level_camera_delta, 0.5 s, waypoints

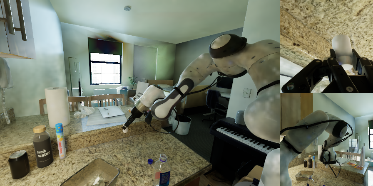R -84 369 694, -55 82 12, -22 0 -97, 33. Camera 540, 1 19 98, 100 -3 0

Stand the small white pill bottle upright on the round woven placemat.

R528466701499556497467
